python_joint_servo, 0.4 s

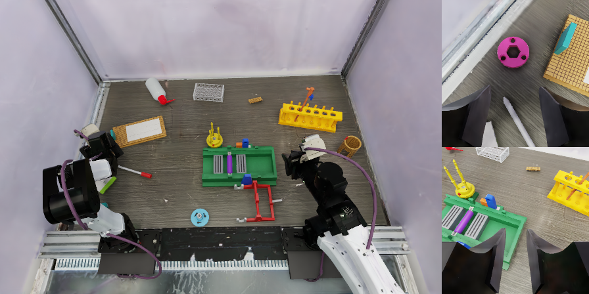R joints 20 16 21 -15 0 0, 226 -223 203, 92 34 -19, 34 -94 0, 27. L joints 16 88 28 23 -20 -13, 328 451 42, 63 54 -56, 64 -77 -2, 63. Camera -171 -29 950, 50 2 -87, -1 -100 -3
right.servo_j([0.344, 0.278, 0.368, -0.270, 0.007, -0.001])
right.gripper.move(0.027)
left.servo_j([0.280, 1.541, 0.492, 0.408, -0.351, -0.230])
left.gripper.move(0.063)

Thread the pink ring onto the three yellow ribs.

right.gripper.move(0.028)
left.servo_j([0.279, 1.542, 0.510, 0.461, -0.390, -0.239])
